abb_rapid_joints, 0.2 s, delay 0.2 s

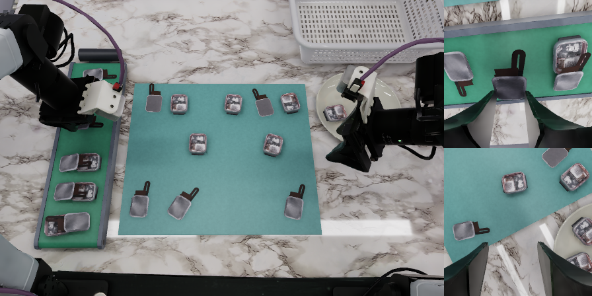R joints -1 79 52 -39 -46 -54, 281 -207 117, 27 72 -64, 91 -42 -8, 59. L joints -1 104 78 -64 17 94, 332 292 77, -2 -27 -96, -100 8 0, 34. Camera 7 3 704, 40 0 -92, 2 -100 1
T_ROB_R: MoveAbsJ [-1.3,79.4,51.7,-39.4,-46.0,-54.2], vmax, fine, tool0;
T_ROB_R: g_MoveTo 58.8;
T_ROB_L: MoveAbsJ [-1.0,104.2,78.0,-64.5,16.6,94.1], vmax, fine, tool0;
T_ROB_L: g_MoveTo 34.1;

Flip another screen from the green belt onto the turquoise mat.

T_ROB_R: MoveAbsJ [3.1,80.8,47.9,-28.9,-59.4,-52.3], vmax, fine, tool0;
T_ROB_R: g_MoveTo 60.0;
T_ROB_L: MoveAbsJ [-2.0,96.8,72.0,-62.7,41.6,90.8], vmax, fine, tool0;
T_ROB_L: g_MoveTo 23.4;
